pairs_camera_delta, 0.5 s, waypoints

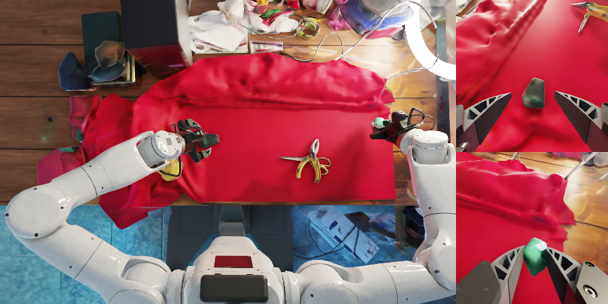R 542 -97 1050, -11 -41 91, 97 -26 0, 30. L -88 -48 1042, 45 -16 88, 42 91 -5, 89. Camera 1123, -1 -3 -100

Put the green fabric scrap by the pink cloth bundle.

R: position x=+0 y=+0 z=+0 grip=-30 | L: position x=+2 y=+1 z=+63 rotation rx=+0.9 ry=+0.2 rz=+2.1 grip=+1
